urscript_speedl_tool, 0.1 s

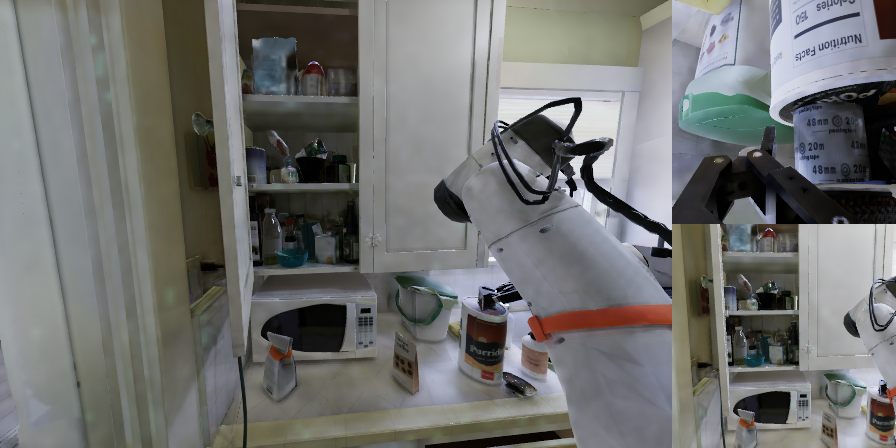R 517 329 690, -63 55 55, -67 -2 -74, 73. Camera 593, 0 11 99, 100 1 0

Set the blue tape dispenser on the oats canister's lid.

speedl(in_tool([-0.031, -0.003, -0.224, 0.00, 0.00, 0.00]), a=5)
rq_move(32)
